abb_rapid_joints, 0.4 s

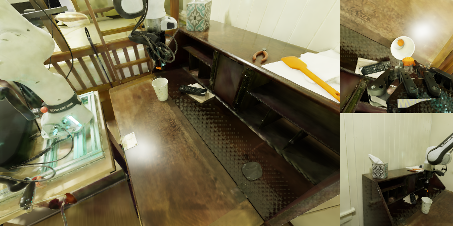R joints -20 -6 16 -144 9 139 -37, 461 -17 194, 1 8 -100, -45 89 6, 31. Camera 238 -633 526, 25 65 -72, 89 -45 -8
MoveAbsJ [-19.6,-5.7,15.9,-143.6,9.4,139.4,-36.8], vmax, fine, tool0;
g_MoveTo 30.5;

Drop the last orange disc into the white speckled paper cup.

MoveAbsJ [-20.0,-5.0,16.9,-147.4,3.8,144.0,-28.5], vmax, fine, tool0;
g_MoveTo 0.2;
